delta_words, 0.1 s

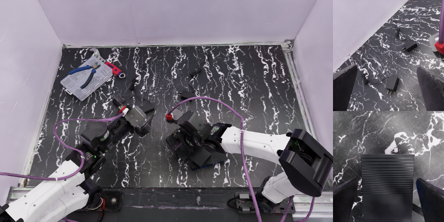R 45 907 372, -43 82 38, 68 2 73, 86. L -99 718 430, 66 1 75, 68 42 -60, 86. Camera 959, -2 87 50, 100 3 0

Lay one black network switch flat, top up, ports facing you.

R down 1 tipaway 0 close 40 L right 0 tipaway 0
